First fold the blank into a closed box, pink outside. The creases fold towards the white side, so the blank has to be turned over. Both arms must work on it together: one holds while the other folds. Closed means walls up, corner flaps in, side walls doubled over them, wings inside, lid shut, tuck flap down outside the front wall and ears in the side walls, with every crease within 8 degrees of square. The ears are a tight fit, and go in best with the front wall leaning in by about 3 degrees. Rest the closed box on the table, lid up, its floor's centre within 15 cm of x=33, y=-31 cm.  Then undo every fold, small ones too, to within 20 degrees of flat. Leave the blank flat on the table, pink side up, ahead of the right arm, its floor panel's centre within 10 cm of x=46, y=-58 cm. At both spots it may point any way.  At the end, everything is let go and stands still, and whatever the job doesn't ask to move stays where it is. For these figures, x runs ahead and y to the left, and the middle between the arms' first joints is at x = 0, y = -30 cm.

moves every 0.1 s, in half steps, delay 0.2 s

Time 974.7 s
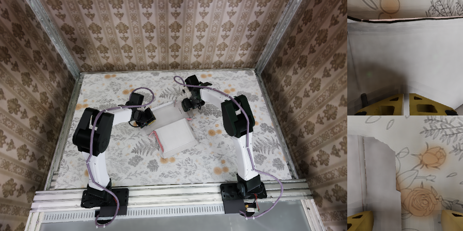C560 R527735399490595529591497541055 L474735378548583528576445535000

R391478465514496518500 L468564453477498518500
R425476483515502516500 L468564453477498518500
R435476486510500517500 L468564453477498518500
R436476485507498518500 L468564453477498518500
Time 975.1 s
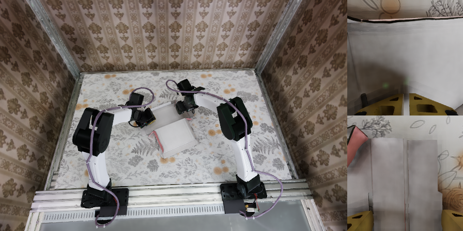C560 R518735396490593535591495540055 L474735378548583528576445535000

R432478497508496519500 L468564453477498518500
R427480507510494520500 L468564453478498519500
R427478507510494520500 L468564453477498518500
R424480515512494521500 L468564453477498518500
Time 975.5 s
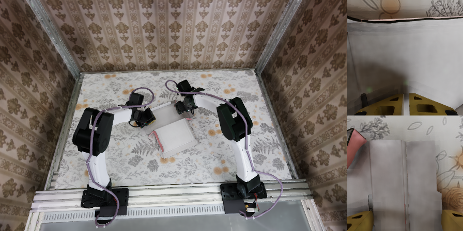C560 R518735396491593536592494539056 L474735378548583528576445535000

R420480522514494521500 L468564453477498518500
R417480527516492522500 L468564453477498518500
R419480524514492521500 L469564451477498518500
R422482521513492522500 L469564451477498518500
R423482522513492520500 L471564453477498518500
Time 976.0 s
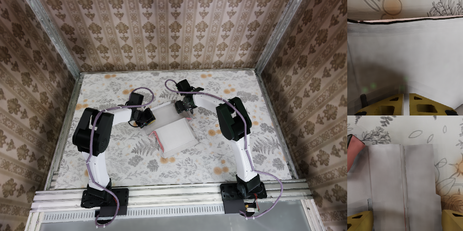C560 R517735398490592538592494538056 L474735378547583528576445535000

R422482524514492521500 L472564451477498518500
R421482528514492521500 L472564451477498518500
R426482519513492520500 L472564451477498518500
R428484516510492520500 L472564451477498518500
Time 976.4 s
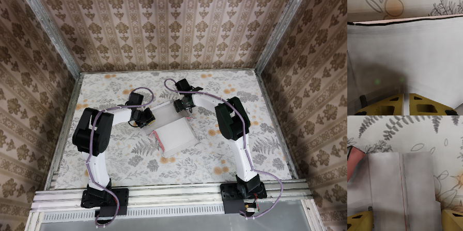C560 R516735401489591540592494538056 L473735378547583528576445535000

R433484509508492519500 L472564451477498518500
R434484508508492519500 L472564451477498518500
R432484507508492519500 L471564453477498518500
R434484505508492519500 L471564453477498518500
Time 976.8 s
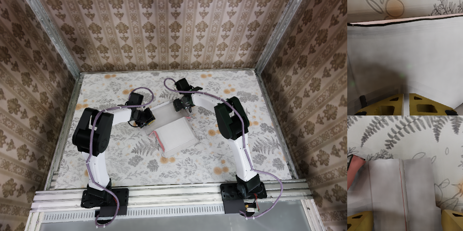C560 R515735402488590541592494538056 L473735378547583528576445535000

R434484505507492518500 L472564451477498518500
R435484503507492518500 L472564451477498518500
R435482503507492518500 L472564451477498518500
R436484502507492518500 L471564453477498518500
